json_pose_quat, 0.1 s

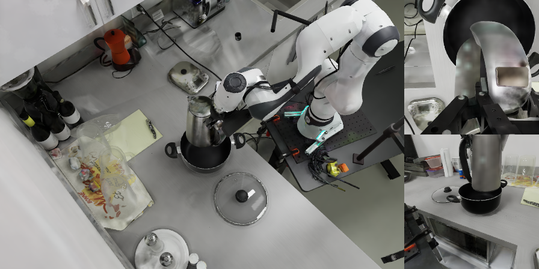R 507 -62 325, 10 -18 -98, 94 35 3, 36. Camera 780 503 1447, -17 -42 -89, -93 37 0
{"arm": {"position": [0.507, -0.062, 0.325], "rotation": [0.093, 0.569, 0.816, -0.044], "gripper": 0.036}}

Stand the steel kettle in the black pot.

{"arm": {"position": [0.512, -0.033, 0.319], "rotation": [0.084, 0.585, 0.804, -0.061], "gripper": 0.000}}
